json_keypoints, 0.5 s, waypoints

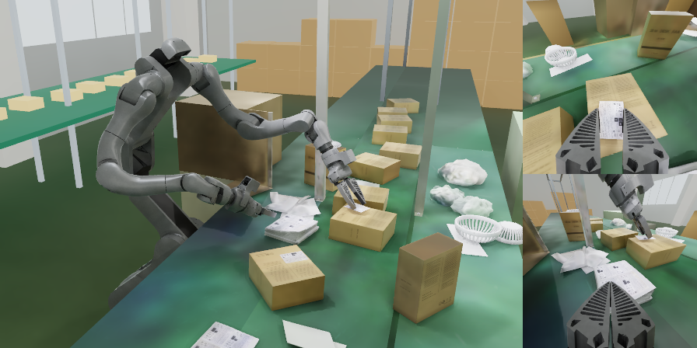R 428 -19 91, 44 73 -53, 86 -52 0, 0. L 729 132 122, 60 -28 -75, -43 -91 0, 54. Camera 986 -1665 893, -33 88 -34, 94 35 0
{"right": {"points": [375.6, -106.7, 154.4, 419.8, -14.1, 91.3, 436.9, -24.4, 91.3]}, "left": {"points": [657.8, 165.7, 211.9, 713.5, 98.7, 121.6, 744.8, 165.4, 121.5]}}

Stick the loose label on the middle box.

{"right": {"points": [382.6, -98.9, 145.7, 426.0, -6.0, 82.5, 443.3, -16.2, 82.6]}, "left": {"points": [665.4, 169.1, 206.6, 722.2, 105.0, 115.4, 751.2, 169.6, 115.5]}}
